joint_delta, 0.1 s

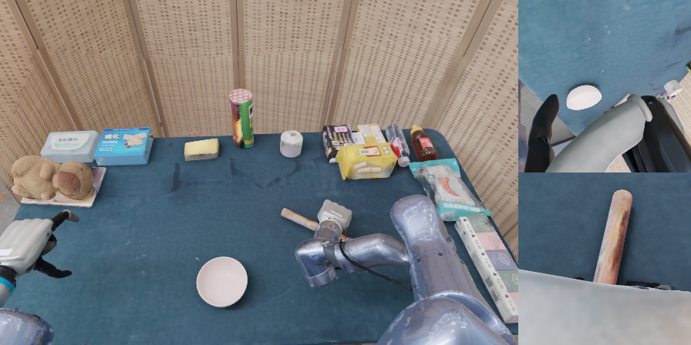R joints 58 -107 21 -79 3 80 -34, 447 -191 13, 16 47 -87, 95 -31 0, 45, tips -26 95 116, -48 135 134, -43 84 83, -61 79 76, -73 80 61. L joints -4 -55 1 -108 89 81 6, 285 370 205, 30 -55 -78, 94 3 34, 99, tips 21 74 137, 30 162 139, 29 76 82, 46 81 73, 59 83 56. Camera -68 -23 851, 65 0 -76, -1 -100 0

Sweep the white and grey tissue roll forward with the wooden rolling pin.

R499501499499499499500508i500501500
